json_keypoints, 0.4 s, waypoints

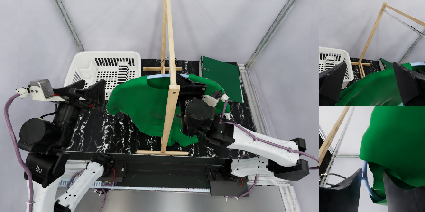R 234 -4 466, 100 6 0, 0 0 -100, 38. L 178 260 501, 95 -17 25, -26 -87 41, 86. Camera -135 45 918, 50 0 -87, 3 -100 2
{"right": {"points": [114.3, -10.9, 465.4, 234.0, -3.8, 494.6, 234.2, -3.8, 437.0]}, "left": {"points": [63.4, 279.9, 470.5, 163.7, 213.2, 522.4, 191.7, 306.0, 479.1]}}

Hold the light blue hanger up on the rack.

{"right": {"points": [115.7, -13.8, 475.8, 235.2, -4.5, 487.5, 235.4, -4.0, 467.5]}, "left": {"points": [63.4, 279.9, 470.5, 163.7, 213.2, 522.4, 191.7, 306.1, 479.2]}}
